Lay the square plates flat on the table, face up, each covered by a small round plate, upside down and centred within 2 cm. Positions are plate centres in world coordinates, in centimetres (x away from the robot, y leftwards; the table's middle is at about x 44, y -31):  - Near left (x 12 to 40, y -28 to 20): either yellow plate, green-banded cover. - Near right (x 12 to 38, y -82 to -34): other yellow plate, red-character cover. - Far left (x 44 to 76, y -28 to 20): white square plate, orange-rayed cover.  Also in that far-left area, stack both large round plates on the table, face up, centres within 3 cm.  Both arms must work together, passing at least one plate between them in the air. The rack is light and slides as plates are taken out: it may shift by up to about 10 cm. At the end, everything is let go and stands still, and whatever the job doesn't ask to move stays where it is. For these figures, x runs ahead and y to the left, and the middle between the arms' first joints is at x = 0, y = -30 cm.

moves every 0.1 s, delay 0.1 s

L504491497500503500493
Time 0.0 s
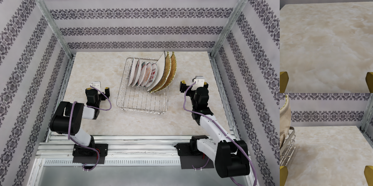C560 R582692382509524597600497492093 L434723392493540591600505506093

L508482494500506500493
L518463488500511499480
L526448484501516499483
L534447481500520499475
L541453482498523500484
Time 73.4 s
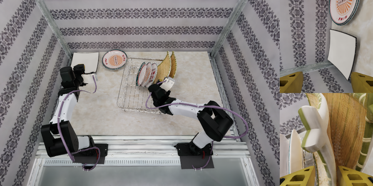C560 R541699387526530592588532465025 L422685400508544589507589455056

hold
R500499499499500499491
R499497499499501497491 L500498500
R499496498498502495478 L500498500
R499496498498502492482 L500498500
R498490498499501495492 L500498500
R498485497500500497492 L500498500
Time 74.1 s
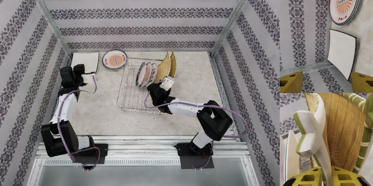C560 R541698387529530591589527463008 L422685400508544589507589455056

R502471497500500498492
R505457496 L500498500
R507451496
R513442493503500502492
R517437491505501504492
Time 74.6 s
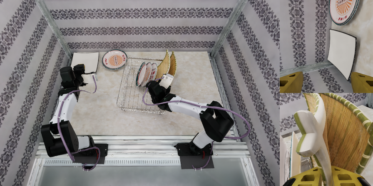C560 R542692387530532590590520462008 L422685400508544589507589455056

R520436489505500505492
R523436489505501505492
R525436489505500505492
R525437488504500504492
R520451489504500504492
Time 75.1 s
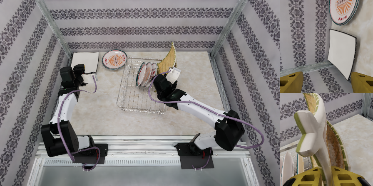C560 R548674384530532590590522462008 L422685400508544589507589455056

R520452488504500504492
R521452487504499504492
R524445487504499504492
R521449488505500505492
R521446487506500506492
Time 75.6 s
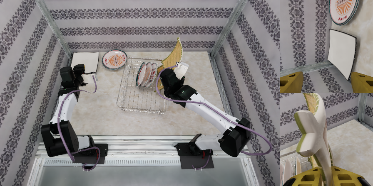C560 R554662382531533589590521462008 L422685400508544589507589455056

R521447485505499506492
R521449485504498506492
R519447483504496510492
R515448481504494513492
R506458482502491517492 L509496493501502500500
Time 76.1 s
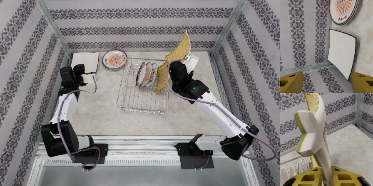C560 R559649379528535589590524463008 L422685400508544589507589455056

R498468482501488521492 L517493485503504500500
R492478484500488523492 L527490475504507499500
R489483486500488523492 L534489470504509499500
R487483487502489523492 L539490469504510498500
R490479489504492521492 L530497477501508498500
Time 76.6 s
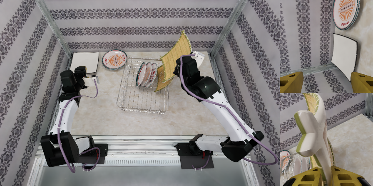C560 R557647376512546588589534470008 L429679392514536592503593463056

R490476490505492522492 L529502476499508498500
R490475490506492523492 L530503474498508498500
R489473490506491524492 L536503468498509498500
R491471490507492522492 L528503474498507498500
R489474490507492522492 L525503475498506497500
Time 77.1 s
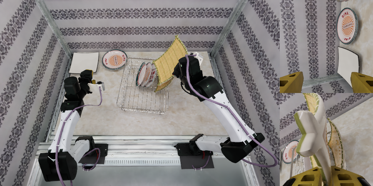C560 R554650375498552586585546475008 L441674382526530592499595469056

R487477491506491523492 L525506474497505497500
R484480491506490524492 L532506469497507497500
R486480493506492521492 L523505476497504498500
R483482494507491522492 L520505477497503498500
R481481496507490523492 L520507476496502499500
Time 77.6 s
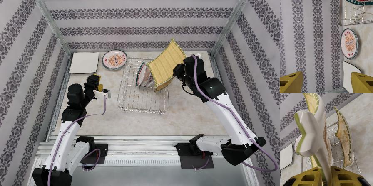C560 R551652373485555582580556477008 L452670372537525589497597474056

R480483496507489525492 L526506471497504499500
R482477497509491522492 L518505478497502499500
R479475497510490524492 L515506480497500499500
R477474497510489525492 L518507479497500500500
R476476497510488527492 L525506475498502500500
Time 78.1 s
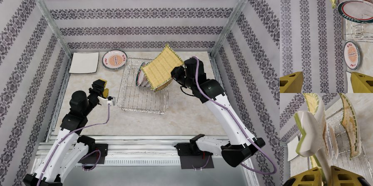C560 R547658373472557577572566478008 L464667361548521585495598478056

R479473497511490523492 L514507483
R475475497510489525492 L512505488499498500500
R471477497510487528492 L517504490499499500500
R474476497511488527492 L519505490499501500500
R472478496510487527492 L521503497501502499500
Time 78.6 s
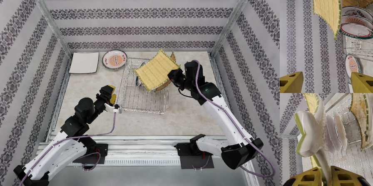C560 R542666373457555572561576478008 L476666351558519579493598482056

R471474496511486527492 L519502506502500499500
R471471497512486527492 L521501508502501499500
R474467496513488525492 L521499509503502498500
R477464496513489522492 L516496511504501498500
R480462496514490520492 L513496511504501498500
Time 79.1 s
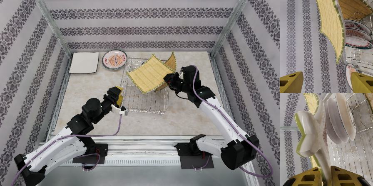C560 R536673373444550566549584478008 L483667352561518577492598483056

R482462496514490518492 L512496509504501498500
R484465496513491517492 L511497507503502498500
R487465495512492515492 L509497504503502498500
R487466495512492514492 L509498505502502499500
R487467495512492514492 L508500507
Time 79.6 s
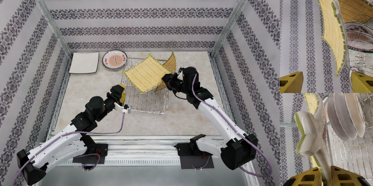C560 R533673374438544565543588481008 L486667354562515577493599486056

R487469495511492513492 L508501508502502499500
R489469495511493512492 L506500507
R490468495511493511492 L504498504
R491468496512494511492 L503499502
R491469495511494510492 L502499502
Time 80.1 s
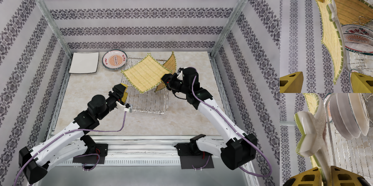C560 R532673374436542564541590482008 L488668356564515575492599486056

R492469495511494510492 L502500502
R492469495511494509492 L501500502
R494470496511495508492 L501501502
R495474498510497506492 L501501502
R497482501507498504492
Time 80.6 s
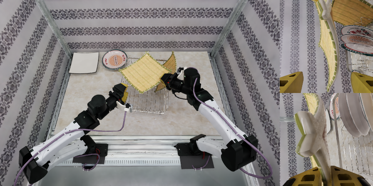C560 R531667372430534563535593489008 L488667356564514575493599487056

R499491503504500502492
R500498502
R501501502
R501503502
R501503502
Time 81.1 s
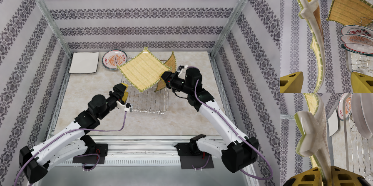C560 R530664372429529564532594493008 L488667357564514576493599487056

R501503502
R501503501
R501503502
R501503502
R501503501
R501503501
R500503501
R500502501
R500502500
R500502500
R499502500
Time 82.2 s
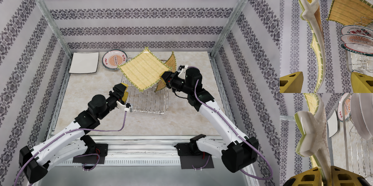C560 R530664373430529565533594493008 L488667357564514576493599487056

R499502500 L501500504499503500500
R499502500 L502499509498506500500
R500502500 L506497516497513499500
R500502500 L513491520498519498500
L524485519500519496500
R500502500 L533480515503518495500
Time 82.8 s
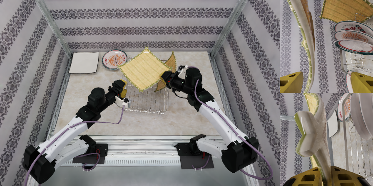C560 R530664373430529565533594493008 L487673367568522570490597479056

L533479507504514495488
L527478506505510495488
L518479501505506496483
L512480499505505496489
L510481496504504497494
